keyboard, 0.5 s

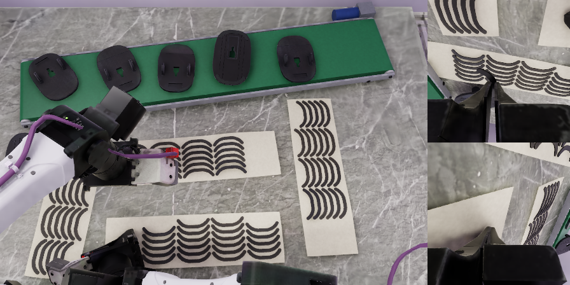R -152 849 161, -33 71 63, -17 -70 70, 0. L -185 748 256, 7 99 14, 2 14 -99, 4. Camera 863, 2 92 39, 100 -2 0

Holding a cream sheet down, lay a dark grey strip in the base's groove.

L> a58 f3 s3 i2 e1 j1 x4
